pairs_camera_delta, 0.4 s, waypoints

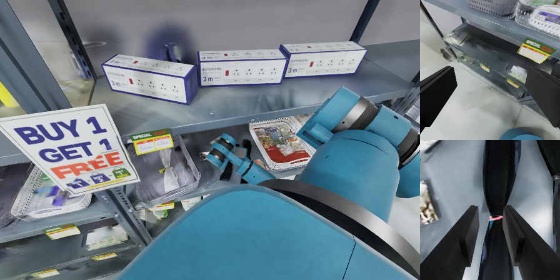R 93 89 949, 11 30 95, 97 17 -16, 24. L -562 429 498, -58 6 81, 67 -54 52, 72. Base. Head -49 46. Camera 772, 0 -69 -72

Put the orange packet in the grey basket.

R: position x=+7 y=-27 z=-10 rotation rx=+9.2 ry=+9.7 rz=+6.3 grip=+1 | L: position x=+0 y=+0 z=+0 rotation rx=+0.2 ry=+0.0 rz=+0.0 | base forward=+0 left=+0 turn_left=+0.0 | head pan=+0.1 tilt=+0.0
